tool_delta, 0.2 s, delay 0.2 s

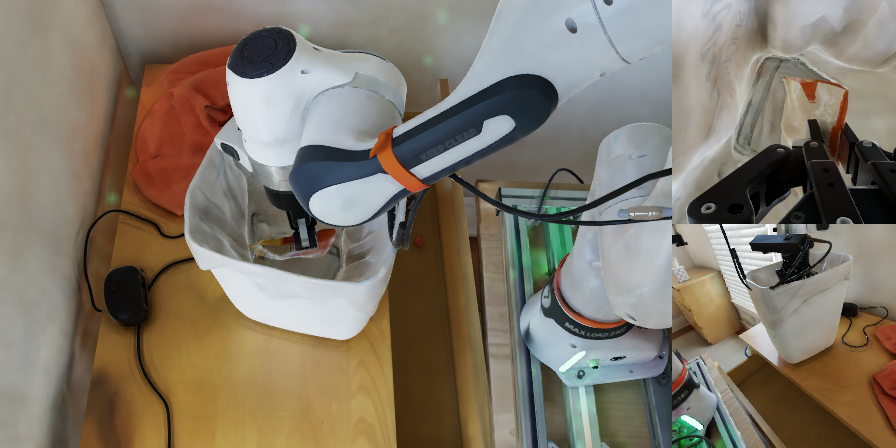R -39 820 465, 9 100 -3, 16 -4 -99, 17. Camera 1022, 0 86 51, 100 0 0

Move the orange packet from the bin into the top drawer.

R506502365501498500484
